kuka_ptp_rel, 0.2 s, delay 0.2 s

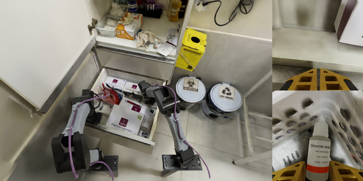R joints 23 142 91 -24 26 65, 474 -109 -407, 37 -32 -87, -71 -70 -5, 25. L joints 8 76 53 -66 0 18, 207 256 -220, 2 0 -100, -18 -98 -1, 0. Camera -128 9 590, 56 1 -83, -1 -100 -2

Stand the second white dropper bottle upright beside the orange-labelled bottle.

R: PTP_REL {A1 1.63, A2 -10.50, A3 -7.42, A4 2.88, A5 -4.08, A6 -2.03}
R: GRIP(0.0)
